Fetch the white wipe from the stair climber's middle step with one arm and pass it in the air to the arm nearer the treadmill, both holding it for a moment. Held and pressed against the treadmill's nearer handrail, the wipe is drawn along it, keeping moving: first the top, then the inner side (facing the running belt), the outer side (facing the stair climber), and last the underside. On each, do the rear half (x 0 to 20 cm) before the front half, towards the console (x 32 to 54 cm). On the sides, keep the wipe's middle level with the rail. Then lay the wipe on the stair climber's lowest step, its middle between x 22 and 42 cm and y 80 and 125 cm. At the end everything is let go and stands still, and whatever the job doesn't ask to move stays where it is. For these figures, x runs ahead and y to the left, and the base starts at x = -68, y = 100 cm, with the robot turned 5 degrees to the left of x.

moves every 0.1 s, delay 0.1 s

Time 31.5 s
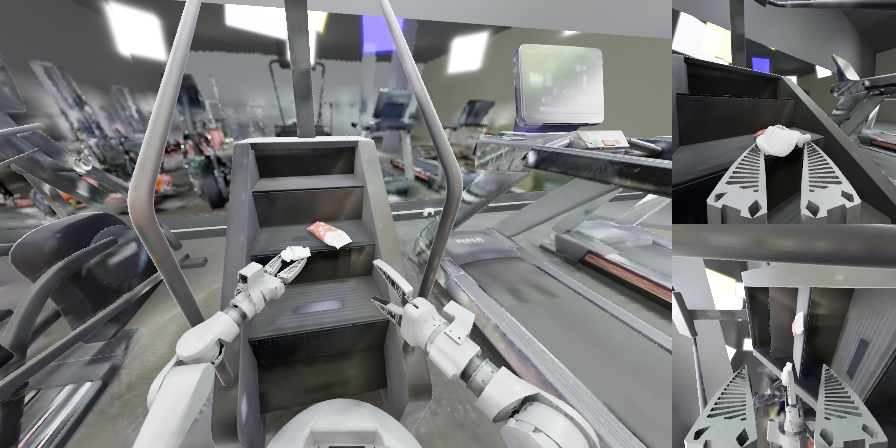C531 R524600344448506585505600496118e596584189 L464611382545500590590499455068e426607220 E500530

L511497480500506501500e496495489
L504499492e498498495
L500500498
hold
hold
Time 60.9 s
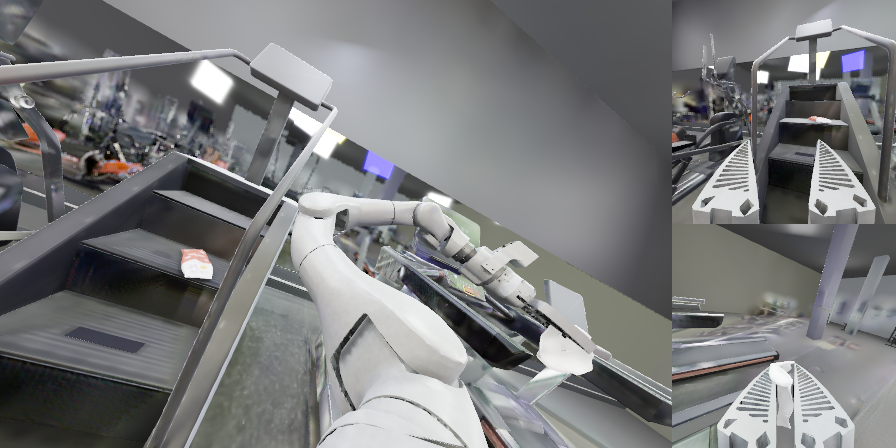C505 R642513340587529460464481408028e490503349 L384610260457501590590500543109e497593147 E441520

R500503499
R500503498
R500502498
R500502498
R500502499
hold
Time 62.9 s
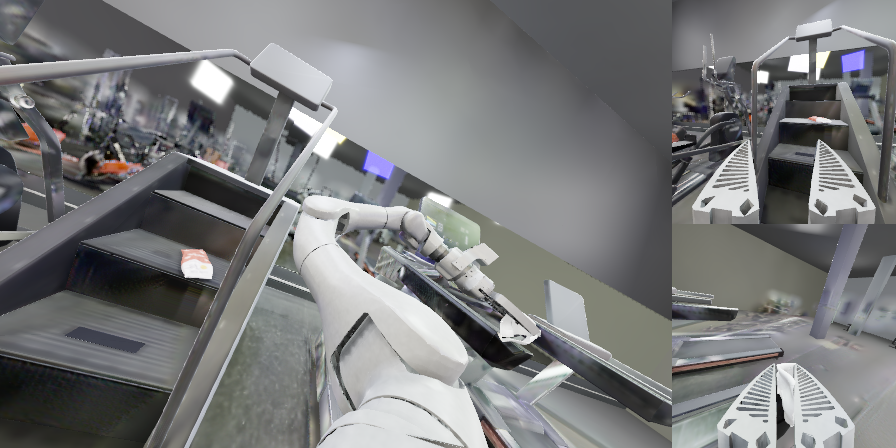C505 R639521359587531462467479408028e493504351 L384610260457501590590500543109e497593147 E441520

R500503501
R500503501
R499503501
R499504500
R500504500
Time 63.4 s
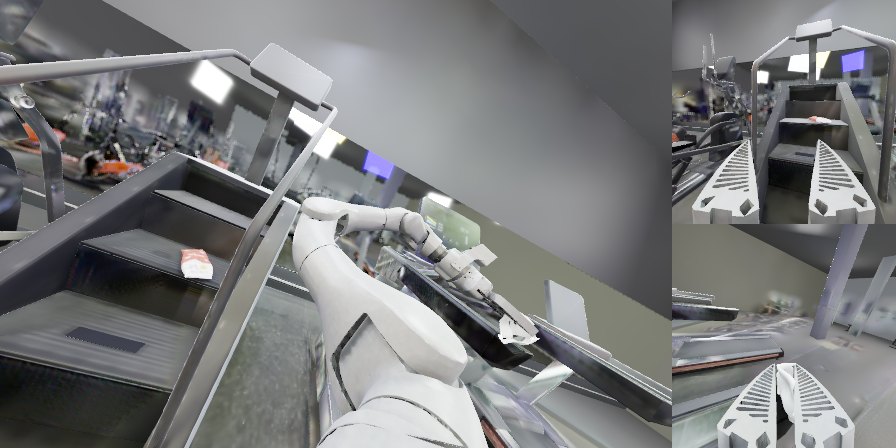C505 R639521360587530462467479408028e493505352 L384610260457501590590500543109e497593147 E441520

R500504501
R499504501
R499504501e500508503
R499505500e500509503
R500504499
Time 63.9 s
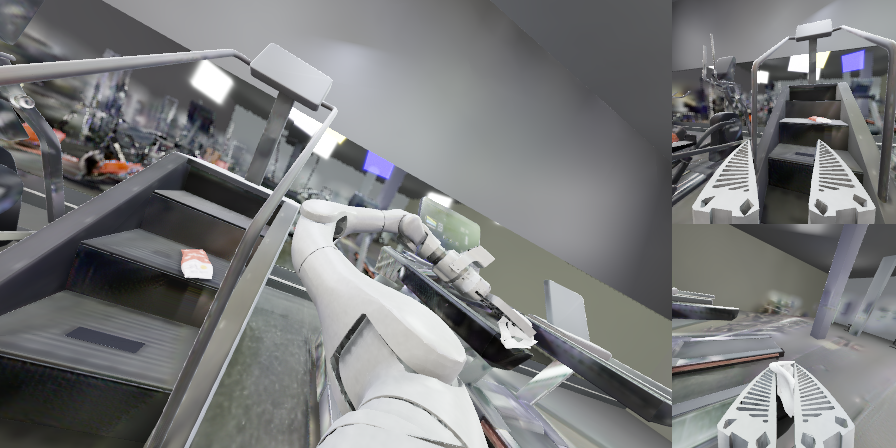C505 R639523360587530462467479408028e492506352 L384610260457501590590500543109e497593147 E441520

R500504500
R500505500
R500505500
R500500500
hold
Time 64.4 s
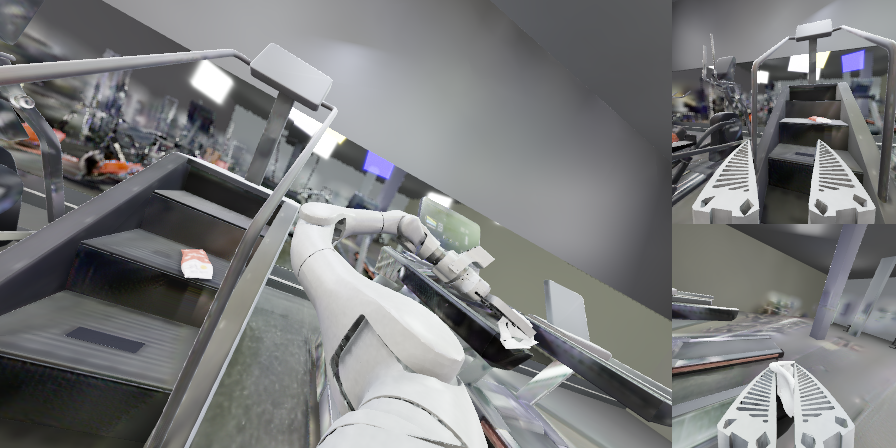C505 R639523360587530462467479408028e492508353 L384610260457501590590500543109e497593147 E441520

R500500500
hold
R499503504500499500490
R498505508
R497505513500497500490
R497504517500495500490
R497504519500495501490
R497504518500495501490
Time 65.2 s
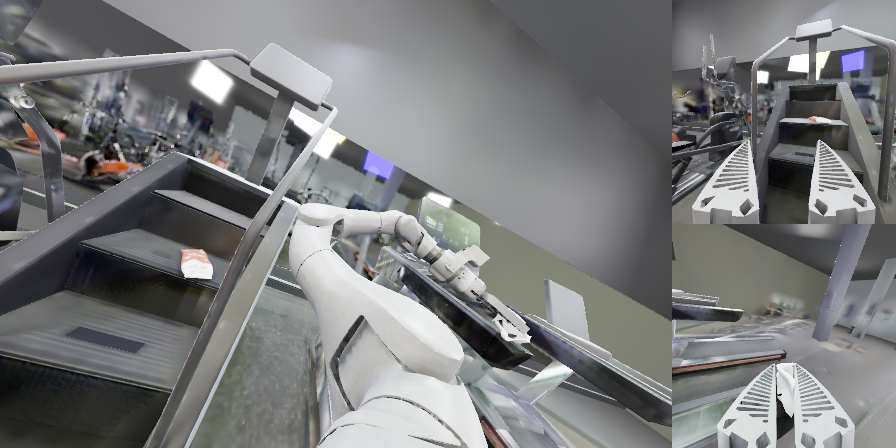C505 R638523364589529464469479407028e491509352 L384610260457501590590500543109e497593147 E441520

R497503519500495501490
R496503520500495501490
R496503520500495501490
R497503519501495501490
R497503519501495501490
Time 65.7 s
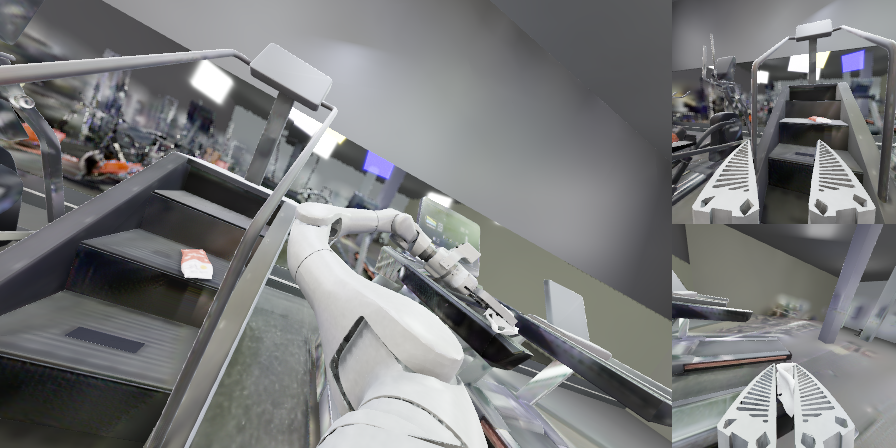C505 R637523371591529470475479405028e490509352 L384610260457501590590500543109e497593147 E441520

R496504521500495501490
R496504523500494501490
R496503526501493501490
R496504528502493501490
R496503521501495501490
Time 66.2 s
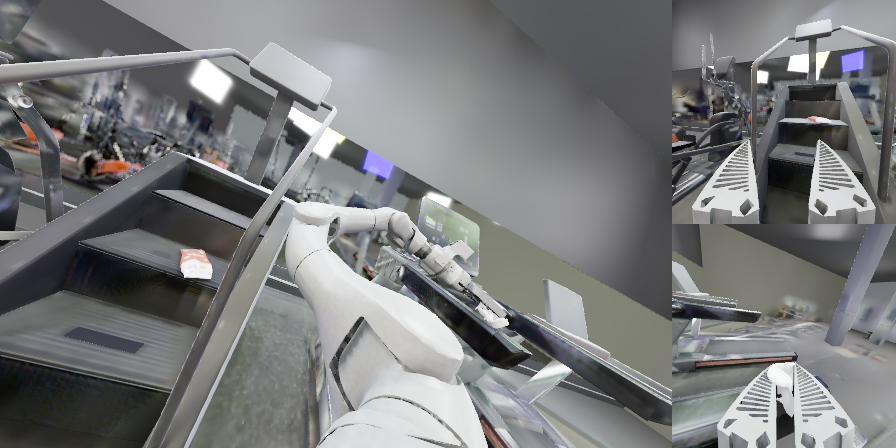C505 R636523378593529476482479404028e490509351 L384610260457501590590500543109e497593147 E441520

R496503520500495501490
R496503520500495501490
R496503519500495501490
R496503519501495501490
R496503519501495501490
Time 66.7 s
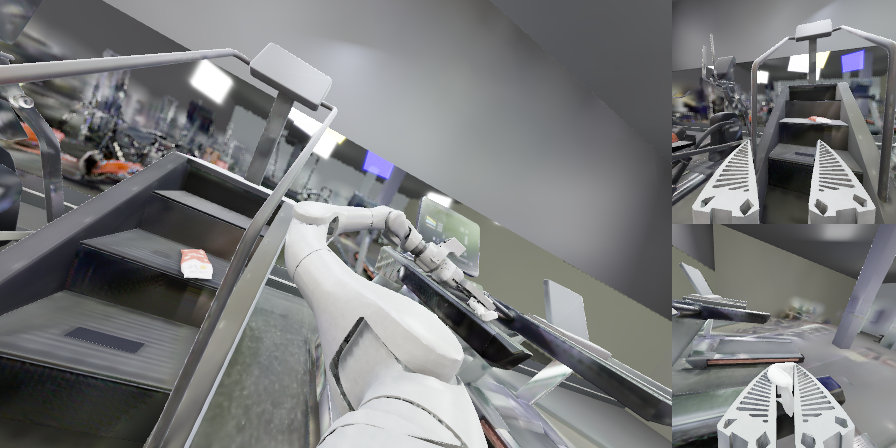C505 R635523386594529482488479403028e489509351 L384610260457501590590500543109e497593147 E441520

R496503519500495501490
R496503520500495502490
R496503520500495502490
R496503518500495501490e500503501
R497503517500496501490e500504501
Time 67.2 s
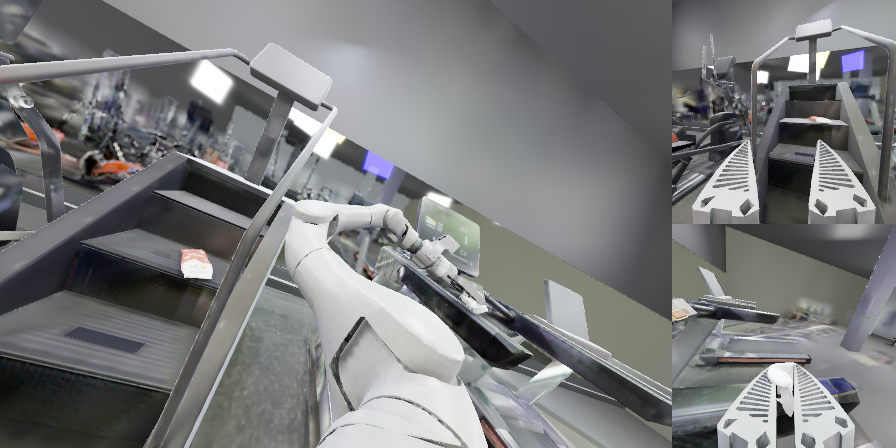C505 R633523394595530488495479402028e489508351 L384610260457501590590500543109e497593147 E441520

R496503519500496501490
R496502519501495501490
R496502519501495501490
R496502519500495501490
R495502520500495501490
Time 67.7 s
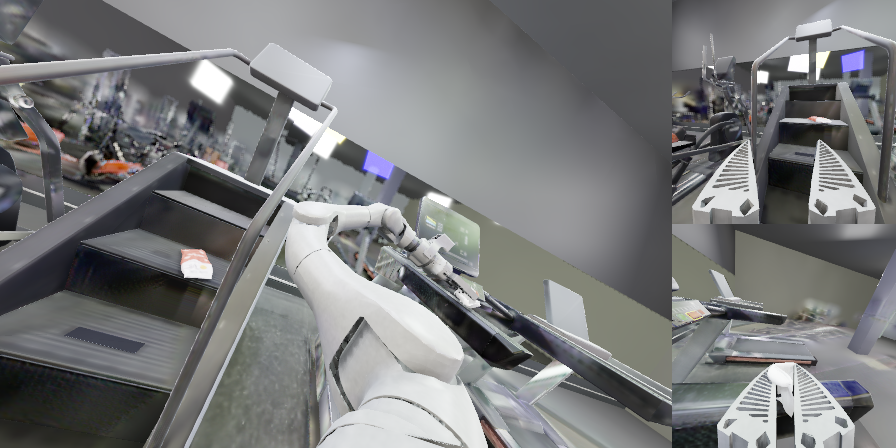C505 R632523401595530494500479402028e489509351 L384610260457501590590500543109e497593147 E441520

R496502518500496501490
R496503518501496501490
R497503517501496501490
R498503513501497501490
R497503512500497501490
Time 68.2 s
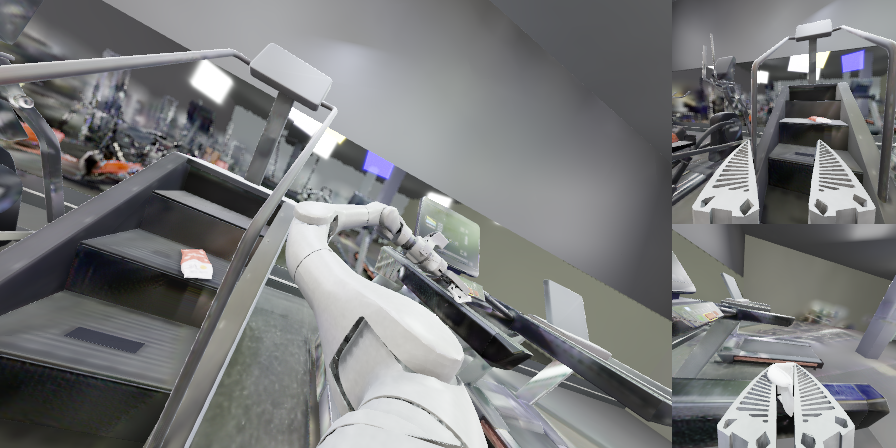C505 R631523408595530499506479402028e490509351 L384610260457501590590500543109e497593147 E441520

R497503513500497501490
R497503514500496501490
R497503513501497501490
R497503512500497501490
R497503511
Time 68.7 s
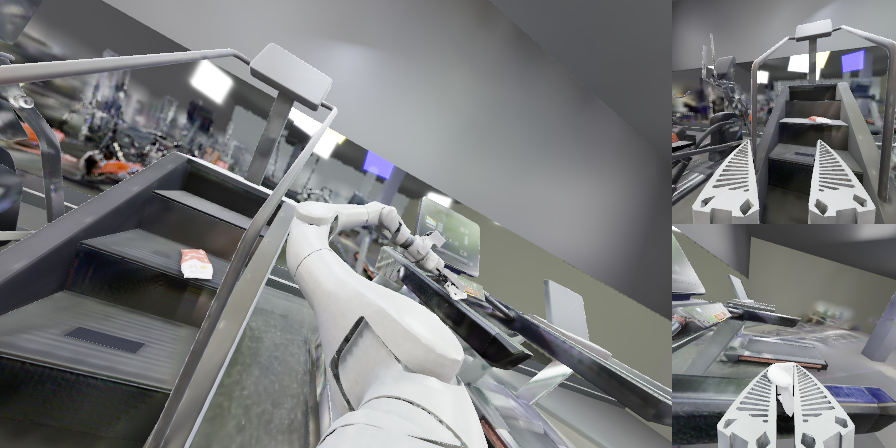C505 R630523413595530503510479403028e490509351 L384610260457501590590500543109e497593147 E441520

R498503510500497501490
R498503508
R498502508
R498502508
R498503507501498501490
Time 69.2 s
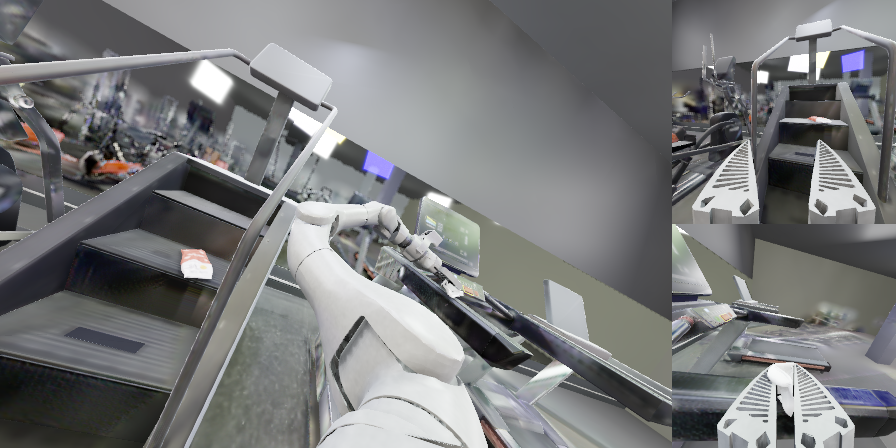C505 R629523416595530505512478403028e490508352 L384610260457501590590500543109e497593147 E441520

R498503506
R498502506
R498502507
R498503507500498501490
R498503506
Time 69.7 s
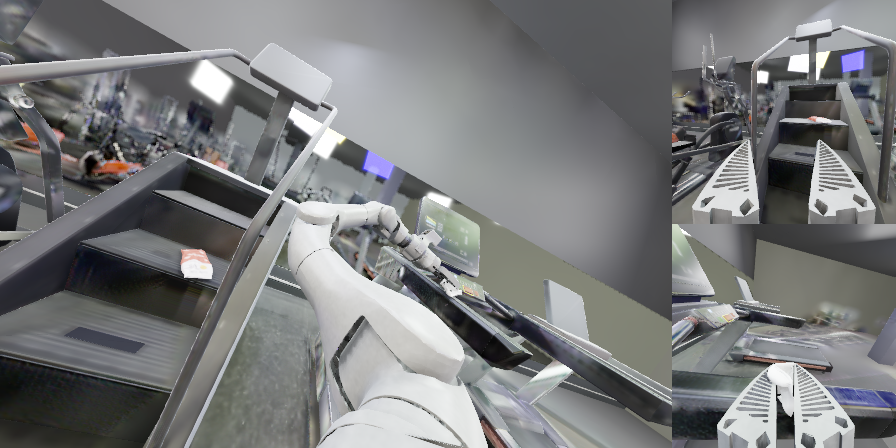C505 R629523418595530507513479403028e491508352 L384610260457501590590500543109e497593147 E441520

R498502506
R498502506
R499503504500498501490
R499503504
R498502504
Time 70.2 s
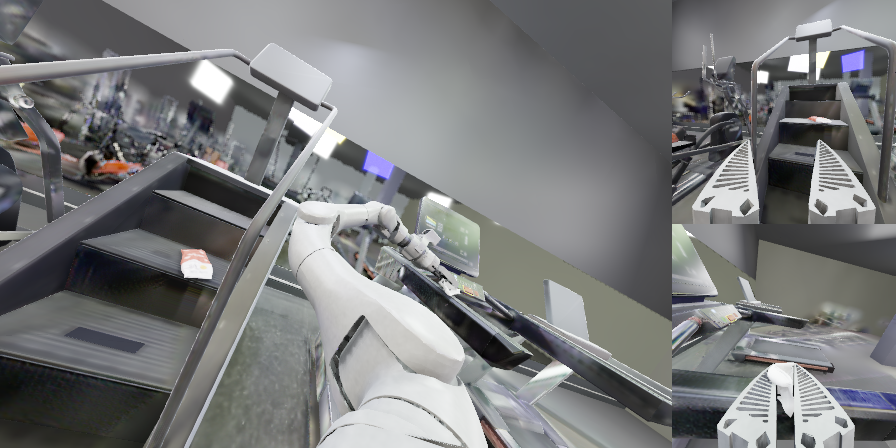C505 R629523419595530508515479403028e491508352 L384610260457501590590500543109e497593147 E441520

R498502505
R498502505
R498503505
R498503504500499501490
R499503503
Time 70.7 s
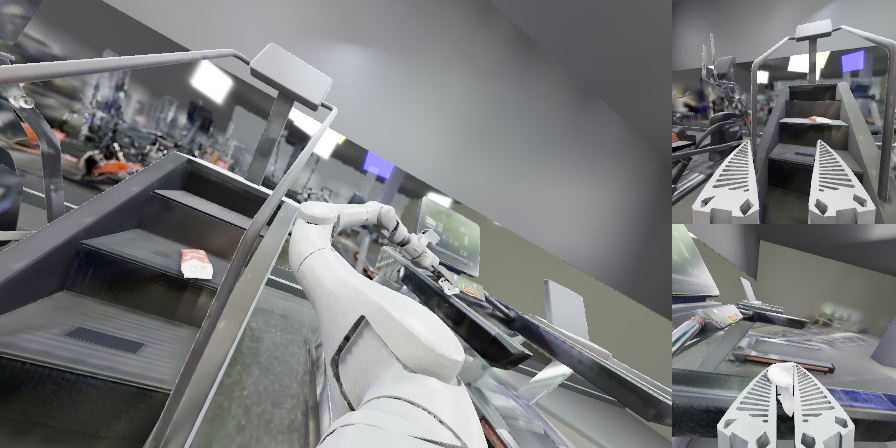C505 R628523420595530508515478404028e491508352 L384610260457501590590500543109e497593147 E441520

R499503503
R499503502
R499503502
R499502502
R499502502
R499502502
R499502502
R498503508501497501490
R497503514501496501490
R496503517501496502490
R495503519500495502490
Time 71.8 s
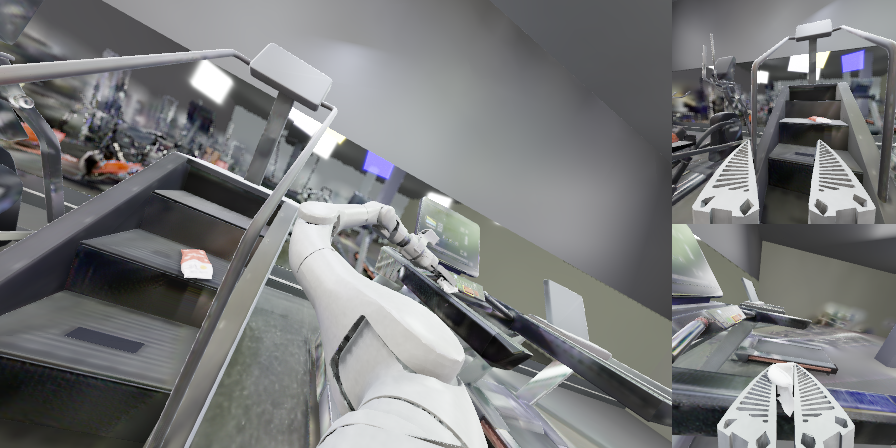C505 R628523423595530511518479404028e492508352 L384610260457501590590500543109e497593147 E441520

R496503518501495502490
R496503518500495502490
R495503519500496502490
R495503518500496501490
R496503517501496501490
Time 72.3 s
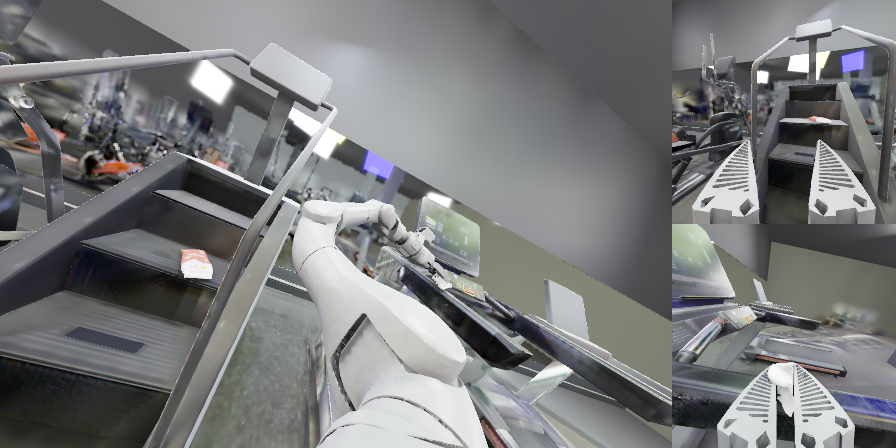C505 R626523431593531517524479405028e493506353 L384610260457501590590500543109e497593147 E441520

R496503518501495501490
R495503519500495501490
R495503519500496501490
R495503518500496501490
R496503517500496501490
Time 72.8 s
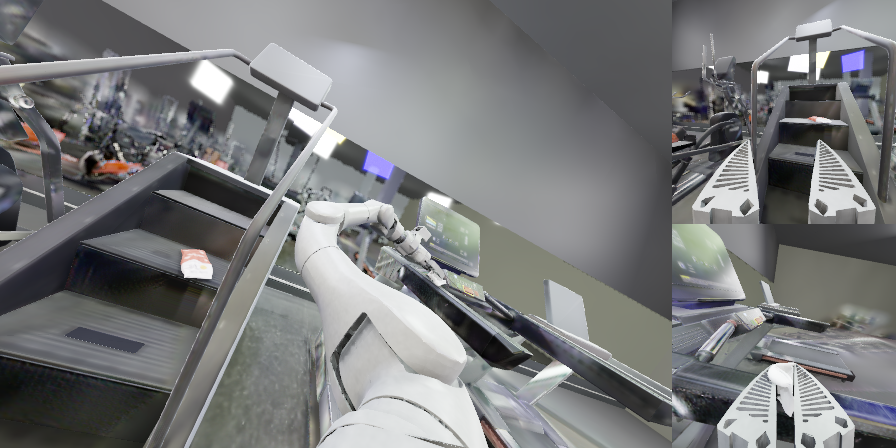C505 R625523438592531523530479407028e495506354 L384610260457501590590500543109e497593147 E441520

R496503518501495501490
R495503518501495502490
R495503518500496501490
R495503519500496501490
R495503518500496501490
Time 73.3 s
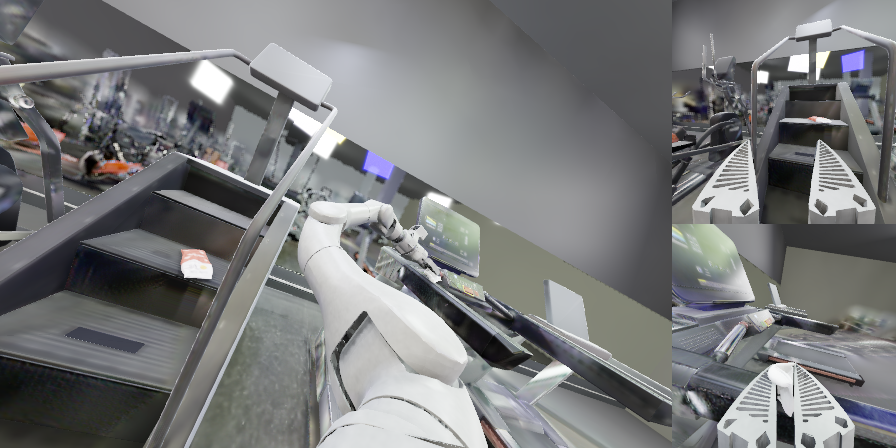C505 R624523446591531528535479409028e497505354 L384610260457501590590500543109e497593147 E441520

R495503518500496502490
R495503518501496502490
R495503517501496501490
R495503518500495501490
R495503519500495501490
